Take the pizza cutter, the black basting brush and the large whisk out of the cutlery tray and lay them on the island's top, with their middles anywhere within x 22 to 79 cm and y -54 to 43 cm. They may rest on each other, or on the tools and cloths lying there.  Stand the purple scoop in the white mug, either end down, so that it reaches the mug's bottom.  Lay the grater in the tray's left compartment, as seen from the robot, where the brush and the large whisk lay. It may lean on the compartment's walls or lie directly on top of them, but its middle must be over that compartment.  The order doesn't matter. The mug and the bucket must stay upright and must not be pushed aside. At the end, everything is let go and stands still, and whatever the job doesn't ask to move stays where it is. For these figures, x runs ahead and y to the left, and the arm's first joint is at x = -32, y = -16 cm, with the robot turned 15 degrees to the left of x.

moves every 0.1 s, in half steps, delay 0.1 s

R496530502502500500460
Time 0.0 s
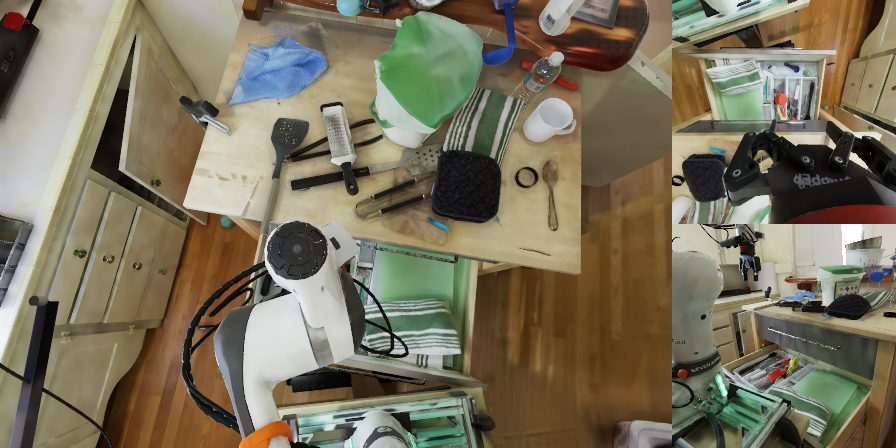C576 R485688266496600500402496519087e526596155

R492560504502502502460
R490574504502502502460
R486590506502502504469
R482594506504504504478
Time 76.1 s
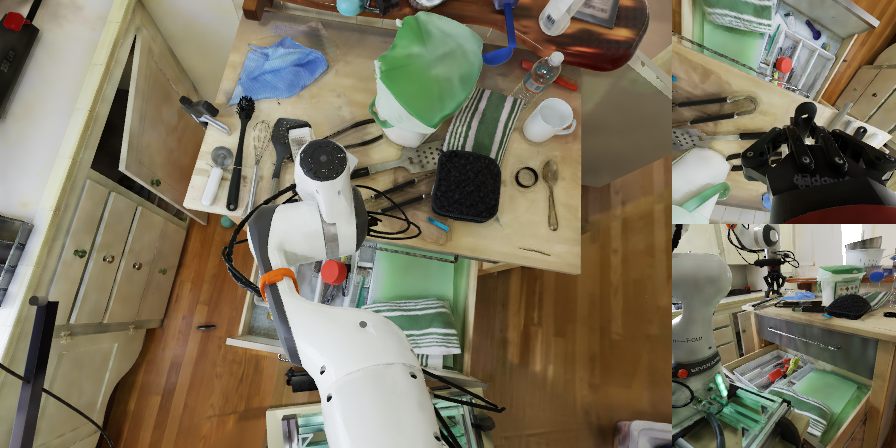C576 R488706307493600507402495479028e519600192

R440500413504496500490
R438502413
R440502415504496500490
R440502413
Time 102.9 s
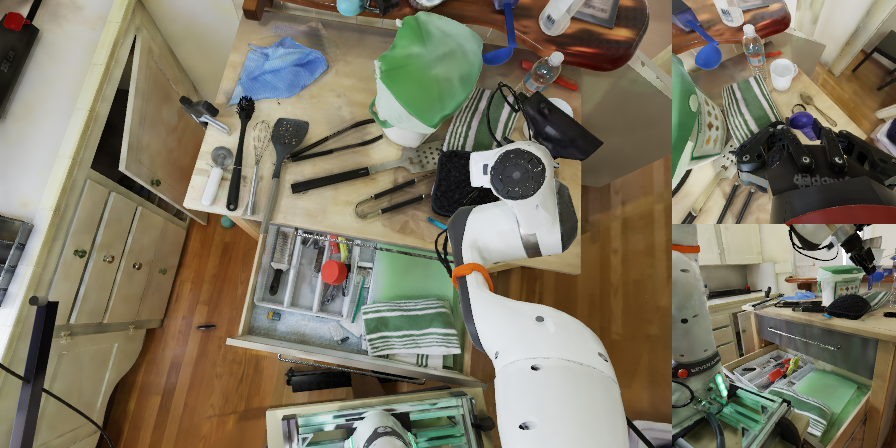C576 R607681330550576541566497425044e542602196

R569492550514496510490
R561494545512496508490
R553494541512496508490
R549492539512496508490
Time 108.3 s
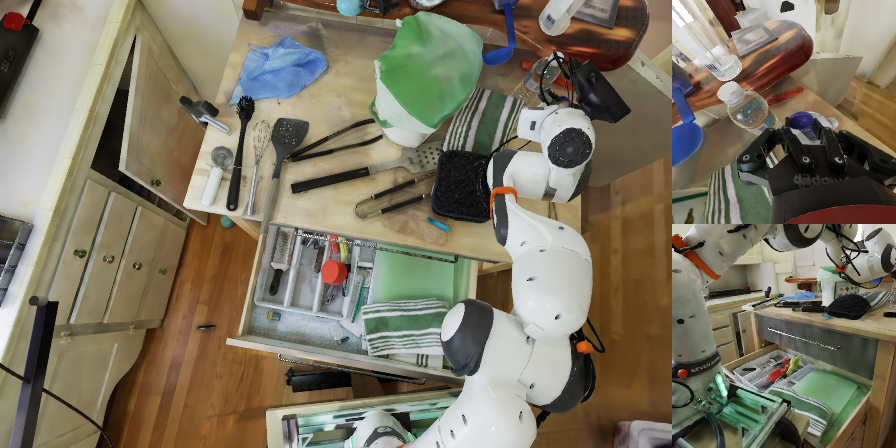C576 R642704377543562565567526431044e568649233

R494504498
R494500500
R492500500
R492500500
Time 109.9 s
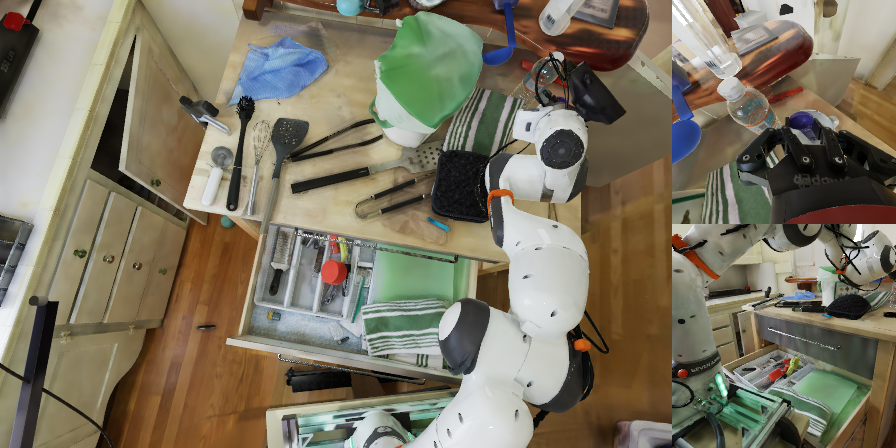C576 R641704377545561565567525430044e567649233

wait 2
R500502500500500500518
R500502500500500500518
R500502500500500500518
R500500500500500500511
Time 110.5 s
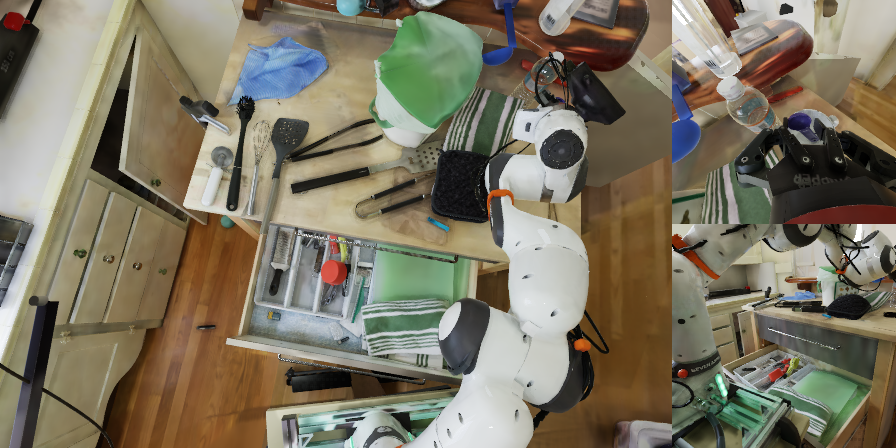C576 R641704377545561565567525430055e567649233

hold
hold
hold
hold
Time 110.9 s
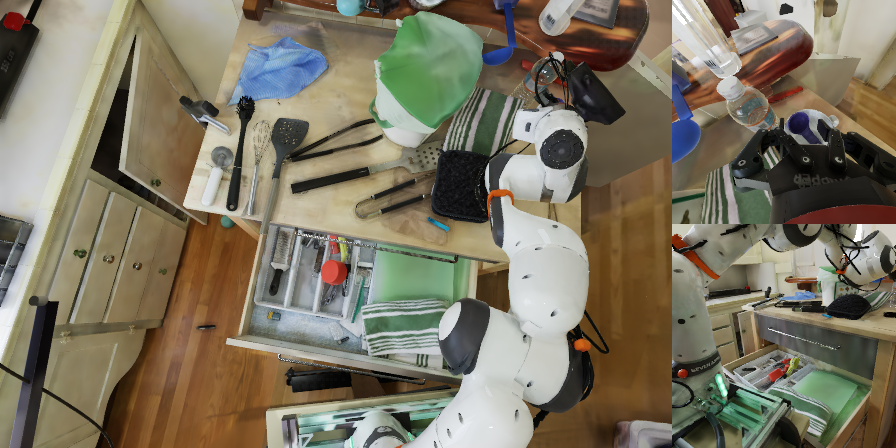C576 R641704377545561565567525430062e567648233

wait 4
R492478488
R485456476
R473422455500500500526
R463394439500500502526
R460382421498500502522
R460380409498500502514
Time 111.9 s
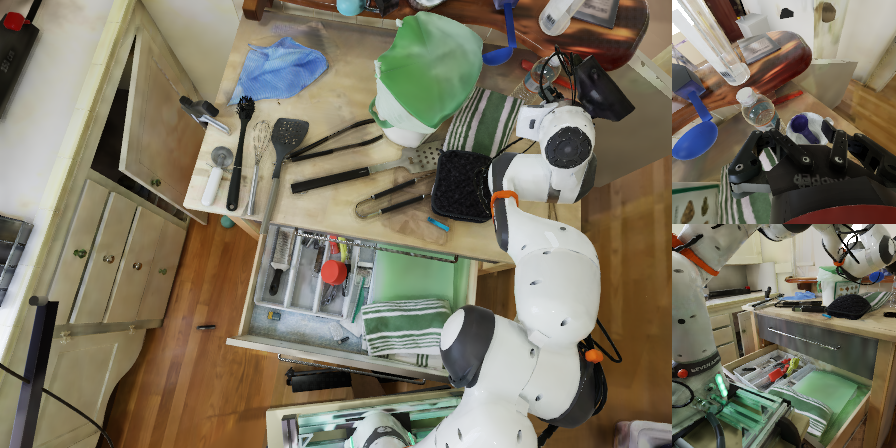C576 R639694374545561565567525430079e565639229

R466404411
R472430417
R479466440
R487492462
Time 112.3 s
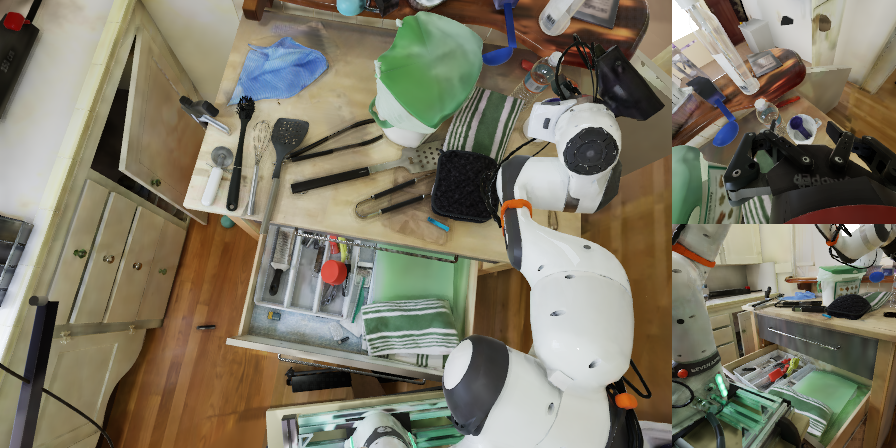C576 R635677364546560566567525430088e560624220

R494506478
R498510490
R502506494
R504502496
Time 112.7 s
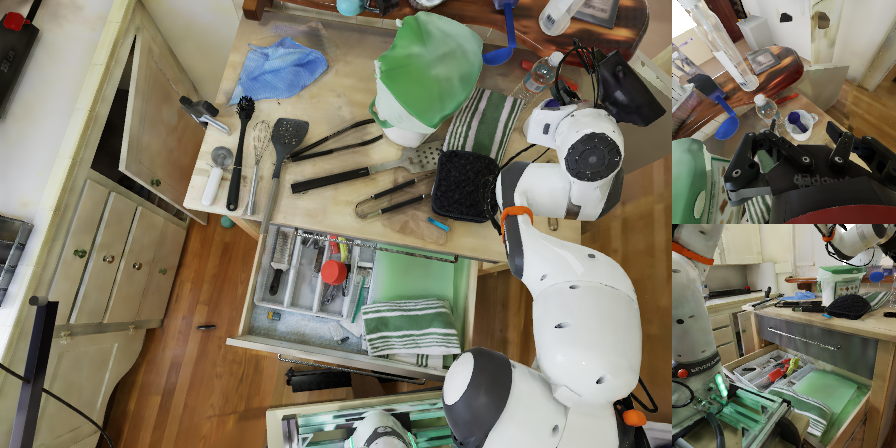C576 R633677361545562565567525430088e559620217

R504498498
R504496498
hold
hold
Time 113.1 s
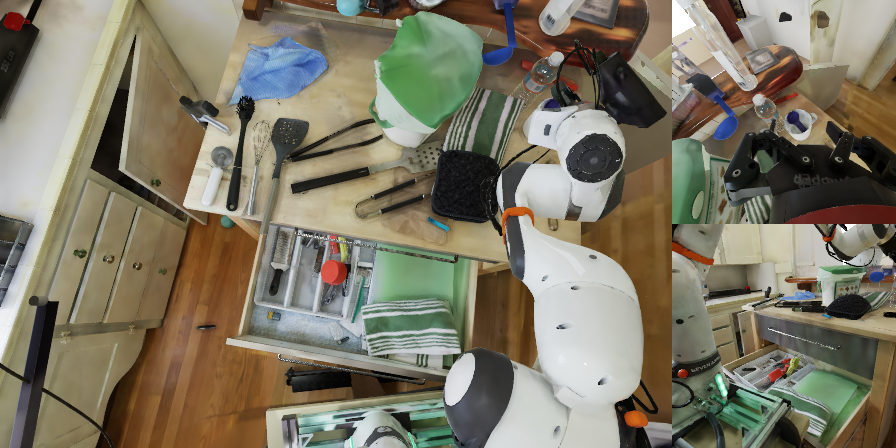C576 R634677360545562565567525430088e559620217

hold
hold
hold
hold
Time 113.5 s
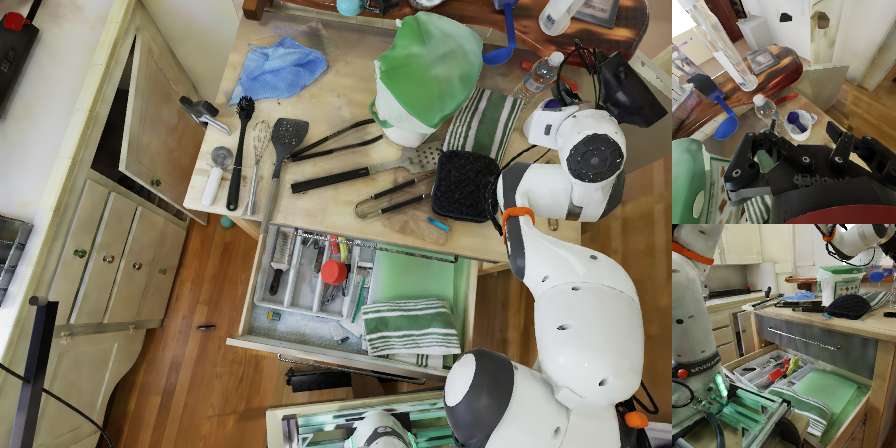C576 R634677360545562565567525430088e559620216

hold
hold
hold
hold
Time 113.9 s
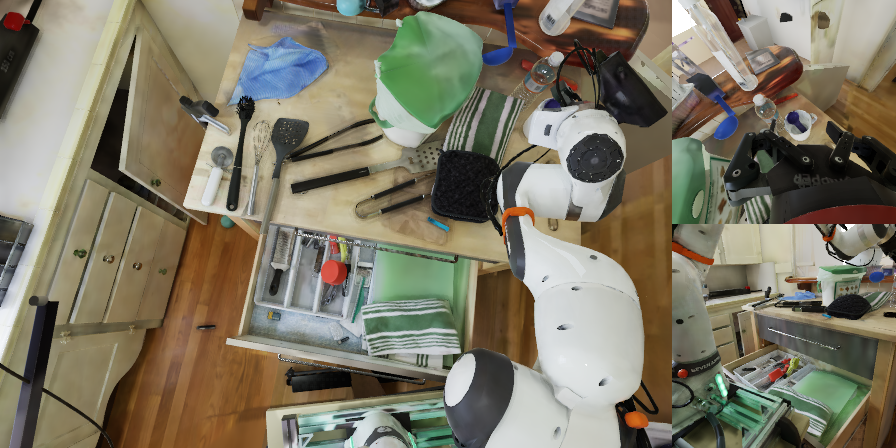C576 R634677360545562565567525430088e559620216

hold
hold
hold
hold
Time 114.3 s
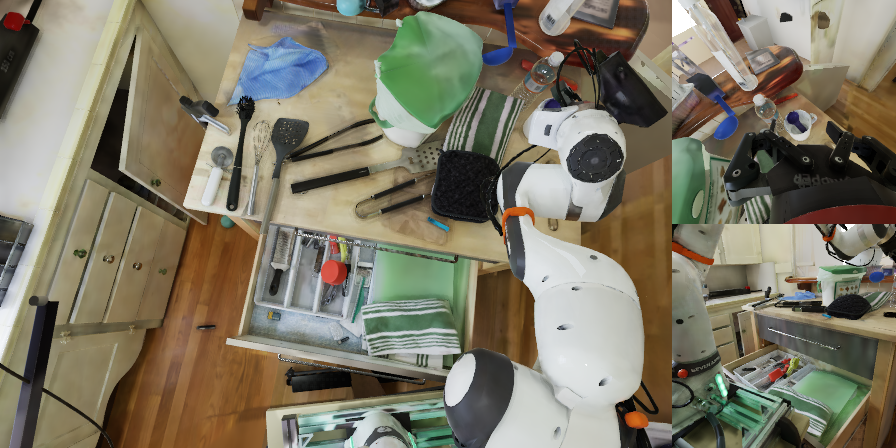C576 R634677360545562565567525430088e559620216

hold
hold
hold
hold
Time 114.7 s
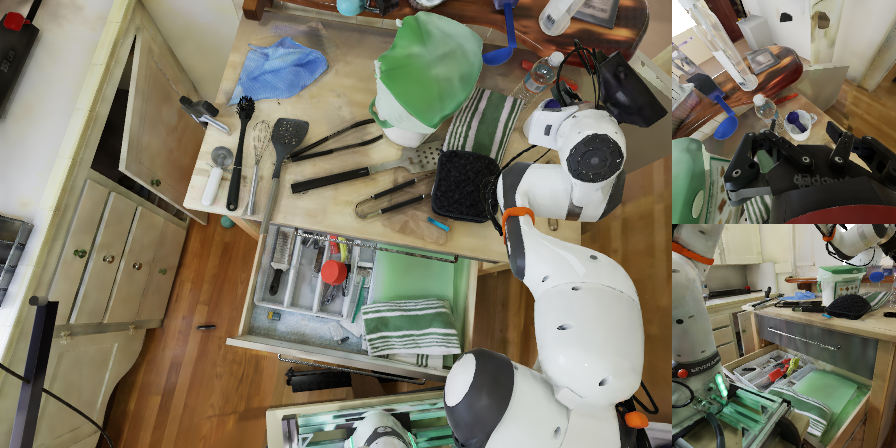C576 R634677360545562565567525430088e559620216

done
